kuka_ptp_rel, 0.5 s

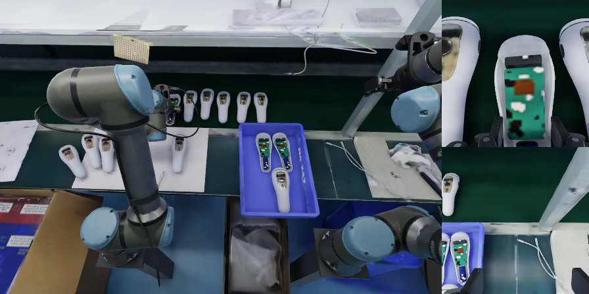R joints -72 -55 -112 -79 84 16, 373 -437 415, 45 1 -90, 1 -100 0, 87. L joints -83 -120 -124 7 86 7, 630 309 32, 57 -1 -82, -3 -100 -1, 51. Camera -190 11 953, 55 4 -83, 4 -100 -2

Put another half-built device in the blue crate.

L: PTP_REL {A1 -0.27, A2 8.23, A3 -0.89, A4 -7.52, A5 0.25, A6 -0.31}
L: GRIP(11.3)
